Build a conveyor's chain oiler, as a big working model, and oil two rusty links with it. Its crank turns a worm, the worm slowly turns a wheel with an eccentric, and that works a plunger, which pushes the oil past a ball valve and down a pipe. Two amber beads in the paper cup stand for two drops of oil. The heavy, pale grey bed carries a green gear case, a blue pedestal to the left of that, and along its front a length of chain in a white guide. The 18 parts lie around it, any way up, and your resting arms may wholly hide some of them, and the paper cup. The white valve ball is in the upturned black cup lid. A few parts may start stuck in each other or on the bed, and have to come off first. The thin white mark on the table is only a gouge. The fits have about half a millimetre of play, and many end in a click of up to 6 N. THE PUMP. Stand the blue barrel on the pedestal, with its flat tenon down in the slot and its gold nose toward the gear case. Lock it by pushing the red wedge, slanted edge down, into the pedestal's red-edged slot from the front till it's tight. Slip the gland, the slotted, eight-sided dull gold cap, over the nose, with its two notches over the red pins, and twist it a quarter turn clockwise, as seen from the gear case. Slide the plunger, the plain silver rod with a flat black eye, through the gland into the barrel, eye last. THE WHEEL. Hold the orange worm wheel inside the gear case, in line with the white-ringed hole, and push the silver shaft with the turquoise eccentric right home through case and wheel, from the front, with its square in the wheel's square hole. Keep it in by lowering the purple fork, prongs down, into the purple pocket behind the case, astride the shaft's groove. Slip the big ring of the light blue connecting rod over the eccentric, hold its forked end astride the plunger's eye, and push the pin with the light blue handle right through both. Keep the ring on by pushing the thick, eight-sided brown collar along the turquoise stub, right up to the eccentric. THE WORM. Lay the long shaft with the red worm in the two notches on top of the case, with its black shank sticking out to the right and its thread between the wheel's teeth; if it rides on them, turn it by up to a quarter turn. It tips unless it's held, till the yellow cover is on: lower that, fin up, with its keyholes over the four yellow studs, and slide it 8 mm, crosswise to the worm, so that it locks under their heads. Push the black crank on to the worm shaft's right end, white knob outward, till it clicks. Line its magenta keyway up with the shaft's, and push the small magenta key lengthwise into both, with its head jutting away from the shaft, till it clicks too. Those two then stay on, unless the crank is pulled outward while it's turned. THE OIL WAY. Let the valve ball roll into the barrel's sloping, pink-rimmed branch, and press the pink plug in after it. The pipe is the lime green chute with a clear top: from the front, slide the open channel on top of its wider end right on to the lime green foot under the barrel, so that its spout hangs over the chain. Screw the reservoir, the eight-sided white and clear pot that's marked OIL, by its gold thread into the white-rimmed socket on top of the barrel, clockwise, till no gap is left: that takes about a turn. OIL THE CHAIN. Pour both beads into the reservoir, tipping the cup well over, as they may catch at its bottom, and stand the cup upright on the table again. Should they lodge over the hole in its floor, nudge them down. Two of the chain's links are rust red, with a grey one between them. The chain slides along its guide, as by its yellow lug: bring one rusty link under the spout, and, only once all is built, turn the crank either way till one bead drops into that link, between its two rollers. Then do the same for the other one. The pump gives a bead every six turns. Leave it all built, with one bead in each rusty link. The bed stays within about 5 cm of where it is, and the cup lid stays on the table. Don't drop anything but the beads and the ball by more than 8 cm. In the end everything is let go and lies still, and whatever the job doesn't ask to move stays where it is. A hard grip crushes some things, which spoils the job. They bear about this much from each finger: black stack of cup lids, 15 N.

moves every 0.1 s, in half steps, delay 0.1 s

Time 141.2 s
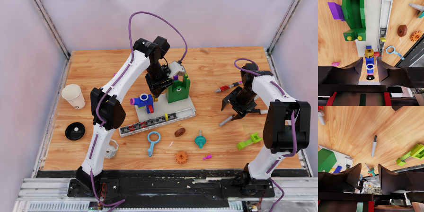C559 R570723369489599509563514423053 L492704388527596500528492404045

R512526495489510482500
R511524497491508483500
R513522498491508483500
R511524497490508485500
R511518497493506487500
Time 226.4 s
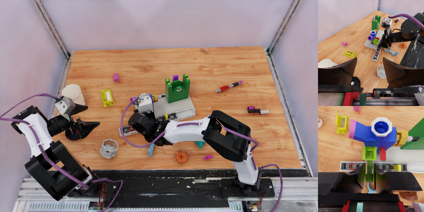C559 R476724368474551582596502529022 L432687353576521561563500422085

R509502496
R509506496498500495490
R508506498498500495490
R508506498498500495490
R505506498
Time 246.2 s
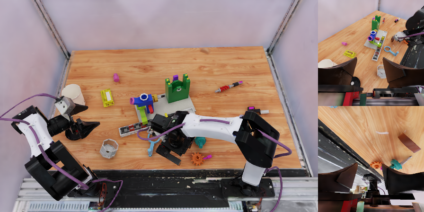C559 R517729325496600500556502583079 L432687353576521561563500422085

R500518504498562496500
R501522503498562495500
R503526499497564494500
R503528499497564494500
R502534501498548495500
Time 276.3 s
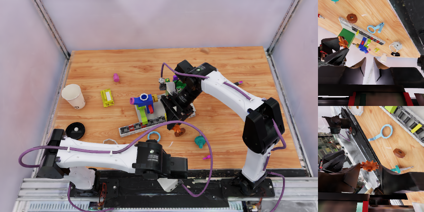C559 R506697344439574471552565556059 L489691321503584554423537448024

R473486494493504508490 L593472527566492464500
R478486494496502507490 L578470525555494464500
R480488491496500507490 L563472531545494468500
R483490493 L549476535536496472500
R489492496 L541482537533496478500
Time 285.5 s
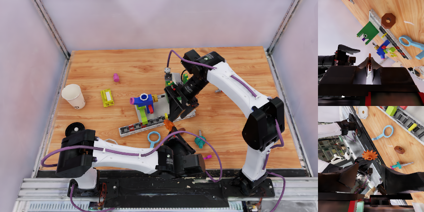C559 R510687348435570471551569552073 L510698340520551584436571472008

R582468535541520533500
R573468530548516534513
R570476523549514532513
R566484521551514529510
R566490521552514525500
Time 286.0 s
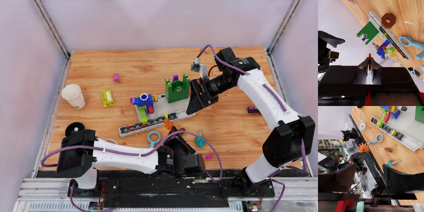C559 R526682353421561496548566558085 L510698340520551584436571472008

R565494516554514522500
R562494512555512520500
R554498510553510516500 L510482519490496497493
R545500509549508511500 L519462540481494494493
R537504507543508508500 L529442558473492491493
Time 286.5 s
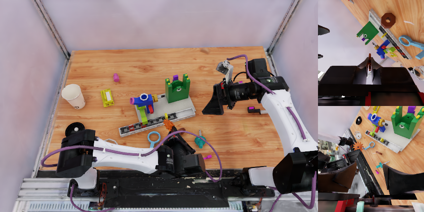C559 R540680355415549522549553569085 L509698341519552583435570471008

R525504505534504505500 L531446547476494489493
R528508504532506504500 L527452543472498489493
R530510503535506504500 L519462540467500493493
R537516500536510502500 L522456547465498489493
R540516498541512500500 L519444559462496481493
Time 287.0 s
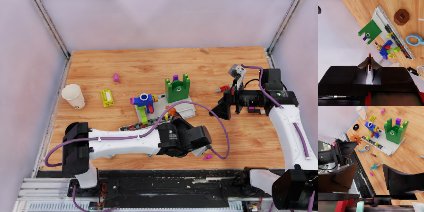C559 R546681355416540535551541575085 L513687352518562577443570457008

R541514496547512499500 L515448559460496477493
R535514499540508498500 L512462544463498479493
R537518500542510494500 L510466543463498477493
R539522499545510493500 L511470541459498470493
R544534495550514489500 L514472549456494464493
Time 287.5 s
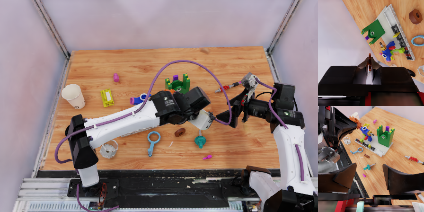C559 R554682353420531551558524578085 L513677365521572566455567441008

R548532493554516487500 L515474554456490457493
R531520499541508489500 L519484548457488455493
R516512504527504492500 L526496540455488454493
R504508509515498494500 L533506535455488454493
R501516507506500497500 L535508536454486451493
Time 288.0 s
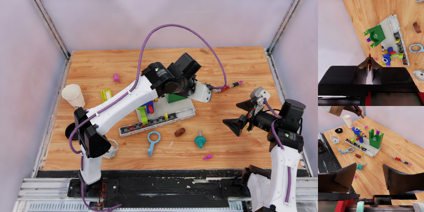C559 R561684351426521564565501576085 L513673378531579553476560424008

R502518504 L538516535455484449493
R501520503 L540520534455484449493
R501516503 L545522534456482448493
R501508503 L547518538458482449493
L545516539459482447493
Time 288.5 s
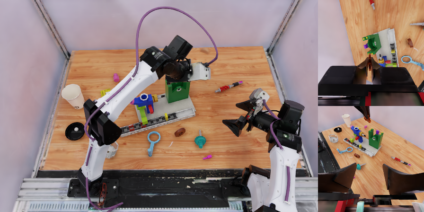C559 R561686352426520564565499576085 L515680389542582539499543410008

L543512542459482447493
L537508539459484447493
R500504500 L537498539463486447493
L534494526470490456493
L531488518474494460493
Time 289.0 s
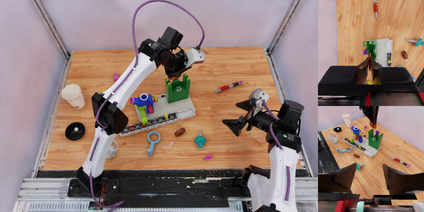C559 R561686352426520564565498576085 L517688399555579528520520404008

L533480514480496461493
L532476513484498463493
L527480513484498468493
L525482516487498470493
L525484516490498474493
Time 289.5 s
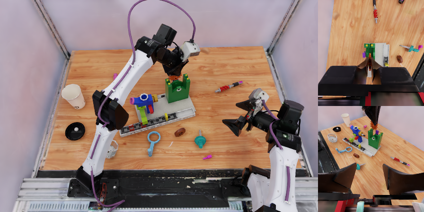C559 R561687352426521564565498576085 L518690403563575523527506404008

L523488504492500477493
L524488502496502479493
L525488500497504480493
L522466498502504480493
L522448501507504479493
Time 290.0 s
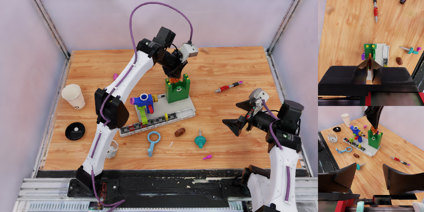C559 R561687352426521564566499575085 L518696404563575519530499405008

L521446500506504481493
L517444498505504482493
L518442496506504481493
L517442498505504482493
L513450498506504485493
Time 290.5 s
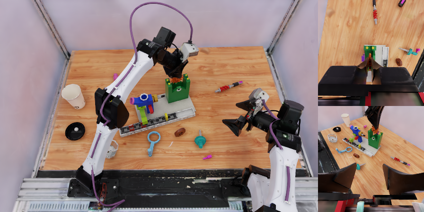C559 R561687352426521564566499575085 L519695404566573519529498404008

L507464499505502491493
L503482499
L500496500
hold
L497508501
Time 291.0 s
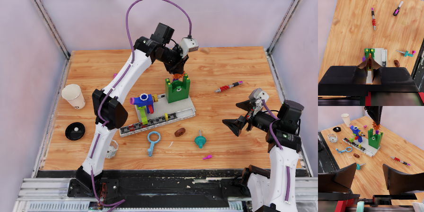C559 R561687352426521564566499575085 L521689404571568520528499404008

L497508501
L497508501
L497508501
L497508501
L497508501
L497508501
L497506501
R489512499485502503500 L497506501
R479526497468504505500 L497506501
R471538495453508506500 L499506502
R474542497447512504500 L499506502
R480540498446520502472 L499506502
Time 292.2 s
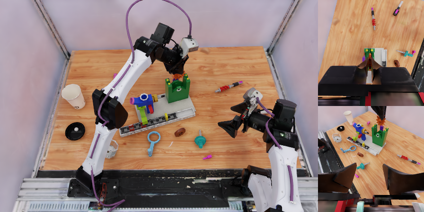C559 R556691350424528559564511576085 L521688404571568520528499404008

R484536500445522499472 L499510502
R483530497450524495479 L500512500
R485528498449526492500 L500512500
R485522498454528488500 L500512500
R488522498455532486500 L500512500
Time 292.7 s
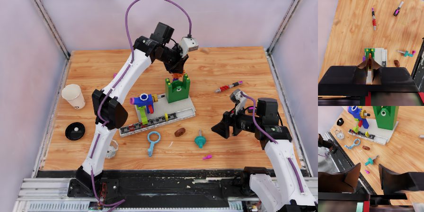C559 R550702346428549549568536563058 L521688404570568521528500404008

R490520497459534484500 L500512500
R490522497461536480500 L501510498
R492520498465538476500 L500510500
R492520498467540472500 L500510500
R495520497472544468500 L500510500
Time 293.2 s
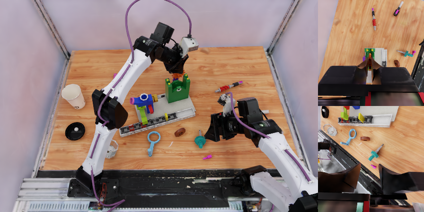C559 R545711340441571538580544542058 L521688404570568521528500404008

R498518499478548467500 L500510500
R500514500487550463500 L500508500
R502512504495552460500 L501506498
R502506508506554460500 L500504500
R504504514515554460500
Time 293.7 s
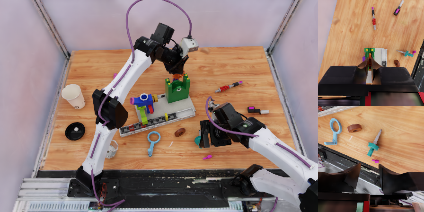C559 R542719333466589532594529520058 L521689404570569520528499404008

R504496521528554463500
R503490527539552467500
R497480533551548474500
R494474538557544480500
R496470544550536489500
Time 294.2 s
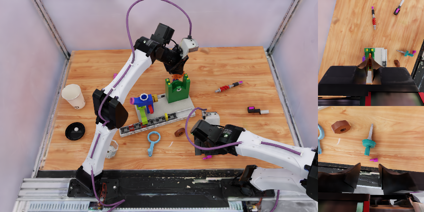C559 R540723329494589545600504505058 L521689404570569520528499404008

R497472546546530496500
R495474545541524500500
R490480538541518500500
R488488534539514499500
R492492535537514500500
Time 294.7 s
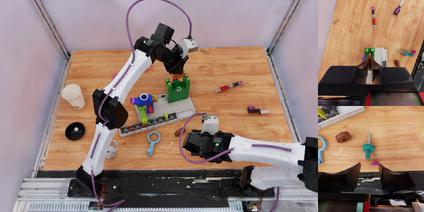C559 R539723332504579561600499495058 L521689404570569520528499404008

R498492531530512501500
R502488529522512501500
R502486524518508501500
R503486523516506500500
R504488521514506499500
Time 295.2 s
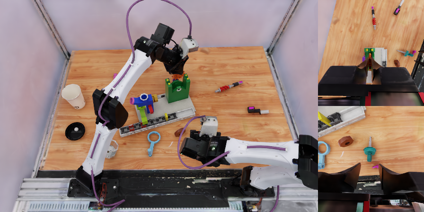C559 R538724333505574568600501492058 L521689404570569520528499404008

R505488519513506498500
R505490516511504497500
R505492512508502498500
R502494508
R500496504
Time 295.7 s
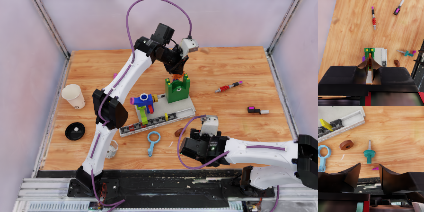C559 R538722335507570571599500490058 L521689404570569520528499404008

hold
hold
hold
hold
R499516506500500500478
R497528510500500500478
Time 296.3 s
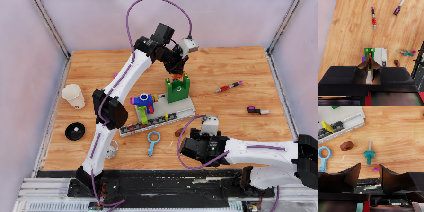C559 R538722336507569572599501489055 L521689404570569520528499404008

R498532512498500499483
R499534511
R498528512
R498528508
R497520505
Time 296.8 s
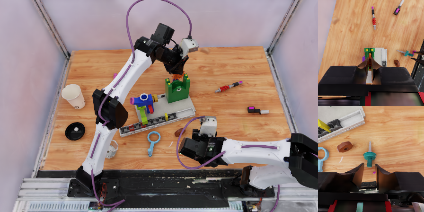C559 R538727337508568573599500489036 L521689404570569520528499404008

R497518505
R498520503
R501524503
R501526503
R499520502
